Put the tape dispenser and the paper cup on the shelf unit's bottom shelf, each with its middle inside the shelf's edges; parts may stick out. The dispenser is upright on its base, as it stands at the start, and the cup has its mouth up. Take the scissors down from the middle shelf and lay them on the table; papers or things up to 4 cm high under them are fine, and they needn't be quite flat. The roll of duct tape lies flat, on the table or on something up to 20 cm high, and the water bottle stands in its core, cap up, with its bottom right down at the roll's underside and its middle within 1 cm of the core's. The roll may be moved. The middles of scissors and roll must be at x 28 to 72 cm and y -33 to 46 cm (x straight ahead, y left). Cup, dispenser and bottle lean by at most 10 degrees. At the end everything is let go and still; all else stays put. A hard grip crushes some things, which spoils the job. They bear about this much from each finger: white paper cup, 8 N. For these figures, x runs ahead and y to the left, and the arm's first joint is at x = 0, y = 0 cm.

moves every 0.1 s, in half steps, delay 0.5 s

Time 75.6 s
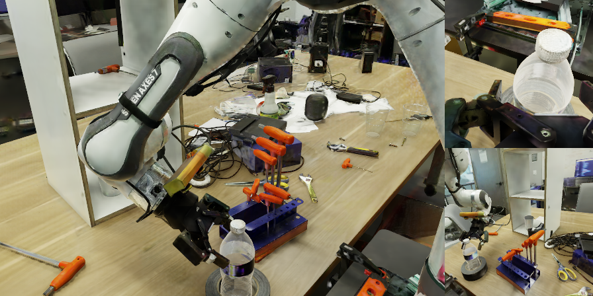C527 R508627395580555475470501405083e536506391

R480516500495498495500
R488516500495498495500
R490512498497496495500
R490510498497496495500
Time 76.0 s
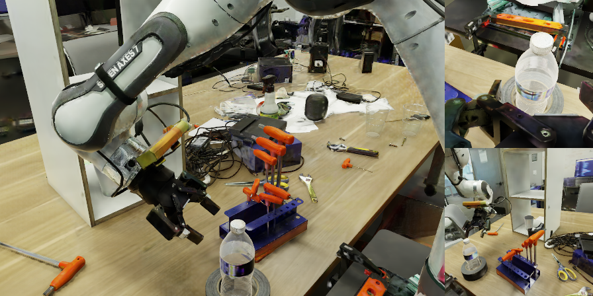C527 R497617399579556475469501405083e535508391

R490510498
R492508498
R496506501
R499502504
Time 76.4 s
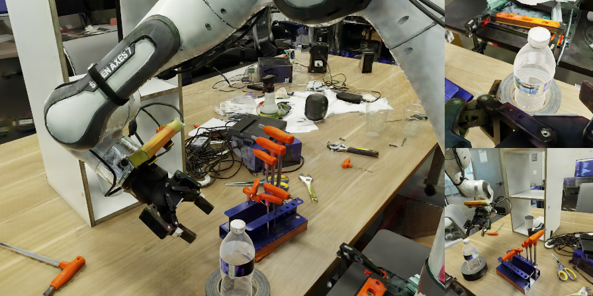C527 R494617399580555475469501405083e532511391

R501498506
R503496507
R505496507
R505498505
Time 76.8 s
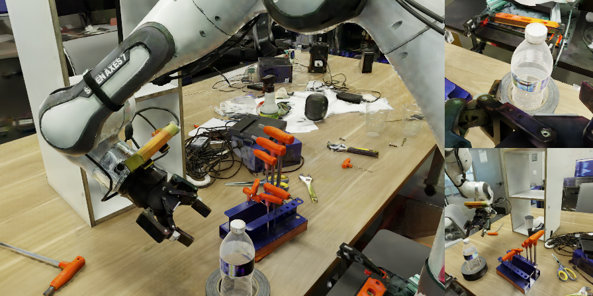C527 R493619398581553475470500405083e531513392

R506498503
R504498501
R504498501
R504498501
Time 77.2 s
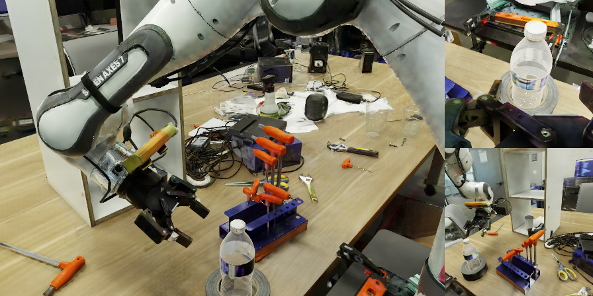C527 R493619398581553475470500404083e530514392

R504498501
R504498501
R504498499
R504498499
R504498499
R504498499
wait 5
R498504500
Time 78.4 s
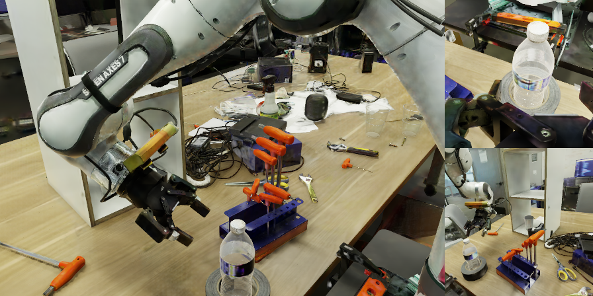C527 R493619399581553476471500404083e530514392

R498504500
R496504501
R496502501
R496502499
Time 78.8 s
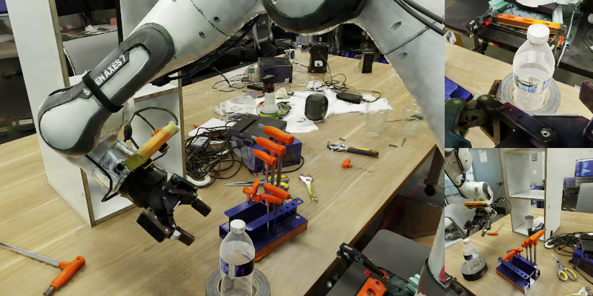C527 R493618399581553476471501404083e531513392

R498502500
hold
hold
hold
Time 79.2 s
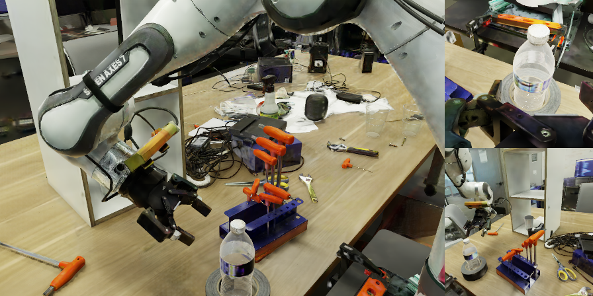C527 R493618399581553476471500404083e531513392

hold
hold
hold
hold
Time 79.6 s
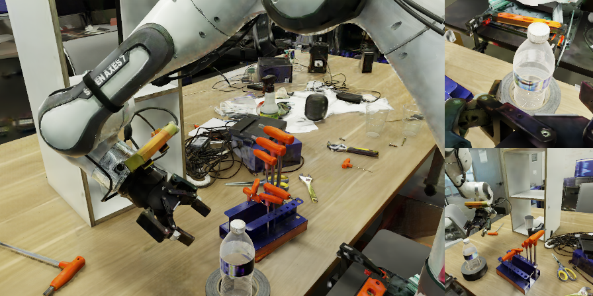C527 R493619399581553476471500404083e531513392

done
